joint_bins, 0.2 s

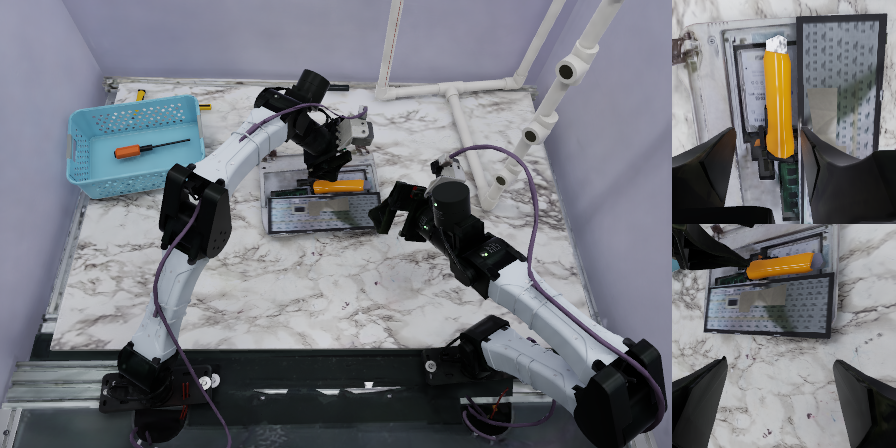R joints 26 49 31 -10 4 33, 265 -162 160, 82 33 -48, 10 -89 -45, 88. L joints -35 138 130 -54 31 49, 424 -61 104, 3 -65 -76, -100 1 -5, 54. Camera -190 24 964, 48 -8 -87, -9 -100 4

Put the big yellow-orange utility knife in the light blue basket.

128 128 128 128 128 128 255 128 127 126 129 129 129 158
